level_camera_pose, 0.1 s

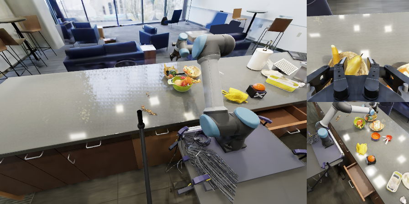R 223 554 1255, -10 89 46, 99 2 17, 45. Camera 721, 0 68 73, 100 0 0
R556639564490589546599502517045

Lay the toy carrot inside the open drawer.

R536640563489587549598500522045
